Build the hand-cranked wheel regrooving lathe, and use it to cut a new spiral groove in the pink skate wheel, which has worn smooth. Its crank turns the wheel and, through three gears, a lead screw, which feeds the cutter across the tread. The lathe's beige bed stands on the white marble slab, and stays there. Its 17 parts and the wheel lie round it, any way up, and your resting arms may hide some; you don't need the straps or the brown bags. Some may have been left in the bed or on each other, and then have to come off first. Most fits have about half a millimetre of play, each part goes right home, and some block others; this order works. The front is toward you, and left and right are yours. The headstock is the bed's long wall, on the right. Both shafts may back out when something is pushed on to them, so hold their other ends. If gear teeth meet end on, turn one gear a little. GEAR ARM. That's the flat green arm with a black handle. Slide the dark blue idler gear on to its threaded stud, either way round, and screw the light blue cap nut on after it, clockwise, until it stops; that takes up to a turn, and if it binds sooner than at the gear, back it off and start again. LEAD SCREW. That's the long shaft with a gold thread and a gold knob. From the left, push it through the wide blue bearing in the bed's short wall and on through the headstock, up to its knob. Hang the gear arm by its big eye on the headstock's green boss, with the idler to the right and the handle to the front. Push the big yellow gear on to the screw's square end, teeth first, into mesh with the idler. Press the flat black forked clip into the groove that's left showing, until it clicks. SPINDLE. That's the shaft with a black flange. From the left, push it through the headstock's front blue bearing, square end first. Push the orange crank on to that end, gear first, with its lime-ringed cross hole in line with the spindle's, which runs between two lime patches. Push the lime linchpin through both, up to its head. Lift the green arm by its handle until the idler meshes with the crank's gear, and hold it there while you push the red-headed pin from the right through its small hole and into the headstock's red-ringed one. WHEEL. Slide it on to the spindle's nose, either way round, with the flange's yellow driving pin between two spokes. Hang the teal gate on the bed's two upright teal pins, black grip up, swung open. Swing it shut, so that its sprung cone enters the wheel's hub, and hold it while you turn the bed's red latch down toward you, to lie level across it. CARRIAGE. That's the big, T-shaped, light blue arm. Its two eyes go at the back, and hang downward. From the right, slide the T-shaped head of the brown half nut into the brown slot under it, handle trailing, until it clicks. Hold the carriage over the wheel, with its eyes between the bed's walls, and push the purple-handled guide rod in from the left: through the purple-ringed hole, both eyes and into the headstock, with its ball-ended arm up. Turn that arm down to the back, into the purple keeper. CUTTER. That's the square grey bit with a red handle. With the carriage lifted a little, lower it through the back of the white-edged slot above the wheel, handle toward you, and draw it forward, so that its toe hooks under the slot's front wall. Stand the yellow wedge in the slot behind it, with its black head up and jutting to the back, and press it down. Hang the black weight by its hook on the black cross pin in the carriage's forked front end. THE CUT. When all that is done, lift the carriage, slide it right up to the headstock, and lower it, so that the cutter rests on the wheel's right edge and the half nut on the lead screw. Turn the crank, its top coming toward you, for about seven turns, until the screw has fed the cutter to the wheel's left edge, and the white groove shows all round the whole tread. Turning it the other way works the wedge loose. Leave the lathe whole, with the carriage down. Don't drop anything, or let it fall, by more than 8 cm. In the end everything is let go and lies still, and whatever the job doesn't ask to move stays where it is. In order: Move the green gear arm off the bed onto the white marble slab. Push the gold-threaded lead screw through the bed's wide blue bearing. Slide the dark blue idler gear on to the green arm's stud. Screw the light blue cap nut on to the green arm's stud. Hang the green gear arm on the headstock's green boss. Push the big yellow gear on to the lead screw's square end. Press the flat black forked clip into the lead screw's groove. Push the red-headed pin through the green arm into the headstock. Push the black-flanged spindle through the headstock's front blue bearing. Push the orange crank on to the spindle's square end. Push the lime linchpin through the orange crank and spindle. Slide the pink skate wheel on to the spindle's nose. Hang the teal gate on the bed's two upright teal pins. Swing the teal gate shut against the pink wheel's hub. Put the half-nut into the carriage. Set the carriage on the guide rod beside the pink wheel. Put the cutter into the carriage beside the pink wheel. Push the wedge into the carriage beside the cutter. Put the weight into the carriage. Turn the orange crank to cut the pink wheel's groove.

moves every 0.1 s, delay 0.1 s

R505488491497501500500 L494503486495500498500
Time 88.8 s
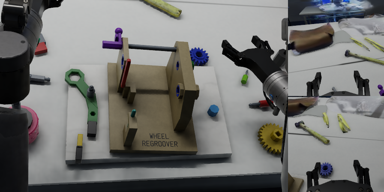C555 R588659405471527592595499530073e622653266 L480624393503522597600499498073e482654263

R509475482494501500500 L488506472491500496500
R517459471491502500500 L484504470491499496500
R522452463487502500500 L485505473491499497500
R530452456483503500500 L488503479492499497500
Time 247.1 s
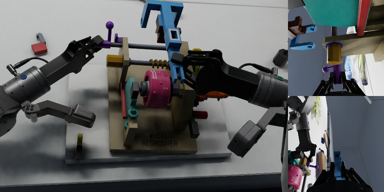C555 R537629357404501526500400506012e667599302 L510661392572489568500599516016e447611293

L464500498
L464500498
L467500498
L468500498
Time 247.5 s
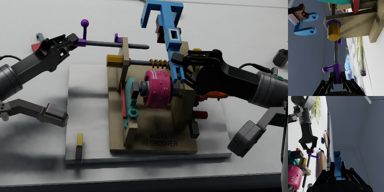C555 R537629357404501526500400506012e667599302 L497661392572489568500599516016e445610291

L481500499e497504493
L492500500e497504494
hold
hold
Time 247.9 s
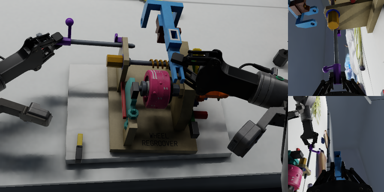C555 R537629357404501526500400506012e667599302 L491661391572490568499599516016e444611289

hold
hold
R503517500
R506534499499501499490
R506545498497501498490
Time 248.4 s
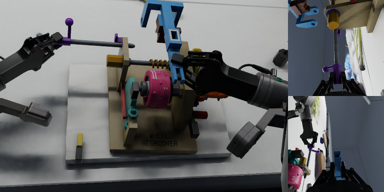C555 R538632357404500526501400505012e666600302 L491661391572490568499599516016e444611289

R504541498
R502525499
R501511498
R500502499
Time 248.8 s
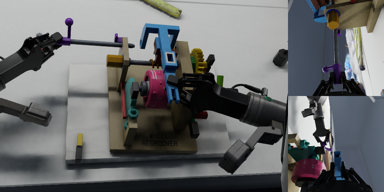C555 R539644357404502527499400507012e664604303 L491661391572490568499599516016e444611289

R500502499
R500502499
R500502499
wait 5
R505504500
R509508500
R507507501
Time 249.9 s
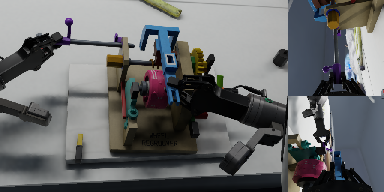C555 R540645357404502527500400507012e664604303 L491661391572490568499599516016e444611289

R503503501
hold
hold
L507500500
R501501501 L514500500
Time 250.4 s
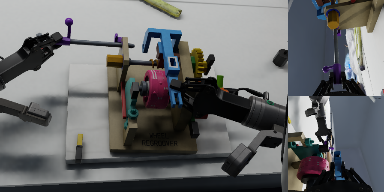C555 R541646357404502527500400507012e665604302 L491661391572490569499599516016e444611289

L515500500
L512500499
L510500499
L510500500
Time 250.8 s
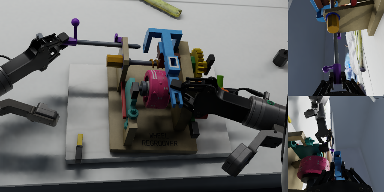C555 R541646357404502527500400507012e665604302 L494661392571490569499599516016e444611289

L510500500
L511500500
L509500499
L506500499
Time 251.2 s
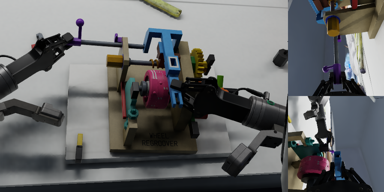C555 R541646357404502527500400507012e665604302 L496661392572490569499599516016e444611289

L504500499
L504500499
L504500499
L504500499
L503500499
L503500499
L502500499
L502500499
L502500499
L502500499
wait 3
L512500501
L524500502
